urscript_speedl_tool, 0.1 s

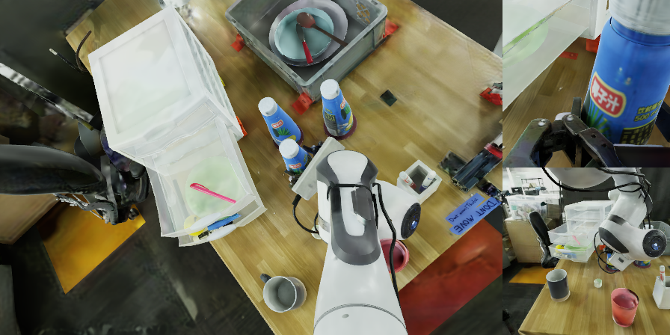R -183 871 296, -69 47 55, 62 0 78, 67. Camera 979, -32 90 30, 94 33 0

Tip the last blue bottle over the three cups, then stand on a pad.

speedl(in_tool([0.005, 0.002, 0.001, 0.00, 0.00, 0.00]), a=5)
rq_move(0)
